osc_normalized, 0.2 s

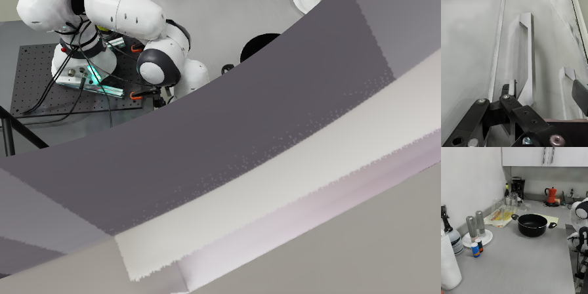R 181 -454 -265, -59 -66 -46, -31 72 -62, 64. Camera 366 -777 1100, 4 38 -92, 100 -9 0

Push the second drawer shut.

[0.021, -0.030, 0.005, -0.014, -0.010, 0.027, -0.47]
